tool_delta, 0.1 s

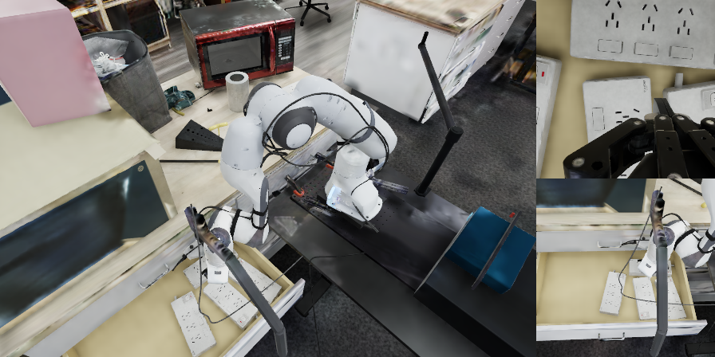R -181 1129 516, -12 98 18, 70 -4 72, 0. Camera 921, 0 76 65, 100 0 0

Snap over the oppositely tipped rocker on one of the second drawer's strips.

R546463538499521504499
